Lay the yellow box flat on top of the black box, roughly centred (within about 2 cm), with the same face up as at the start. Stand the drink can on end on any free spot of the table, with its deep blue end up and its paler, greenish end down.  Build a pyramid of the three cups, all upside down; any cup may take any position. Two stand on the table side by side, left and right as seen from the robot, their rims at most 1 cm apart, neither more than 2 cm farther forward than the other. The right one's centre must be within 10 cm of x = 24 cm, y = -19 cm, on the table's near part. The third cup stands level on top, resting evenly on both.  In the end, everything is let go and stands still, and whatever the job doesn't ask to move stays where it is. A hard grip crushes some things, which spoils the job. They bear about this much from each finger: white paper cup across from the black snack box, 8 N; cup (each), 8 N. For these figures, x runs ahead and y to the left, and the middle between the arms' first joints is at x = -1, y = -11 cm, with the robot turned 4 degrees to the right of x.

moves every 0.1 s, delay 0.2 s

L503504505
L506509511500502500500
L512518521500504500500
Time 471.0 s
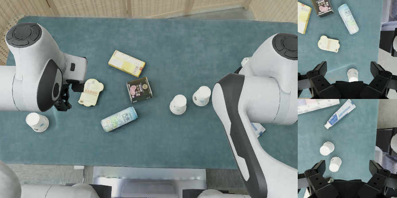C570 R567695314499600501493500400085e558613196 L439697322500600500494500400085e433613204

L517526530499506500500
L520532534498506500500
L522535537497507500500
L522535540497507499500
L523534542497507499500
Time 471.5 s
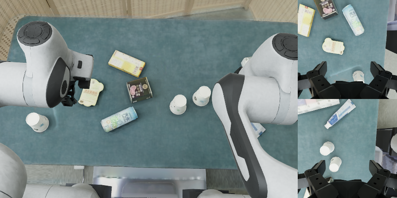C570 R567695314499600501493500400085e558613196 L443702329499600503490503401085e433610211

L518525532498506499500
L518525532498506499500
L519526533498507498500
L521529537499508498500
L518524529498506498500
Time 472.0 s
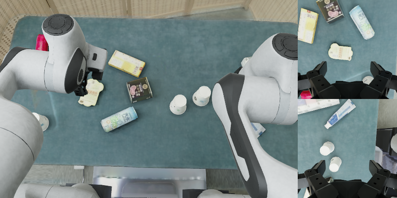C570 R567695314499600501493500400085e558613196 L449711339499600501485501401085e435606227

L519526531498506498500
L520528533498506498500
L523530537499507498500
L519525529499506499500
L519527531498506499500
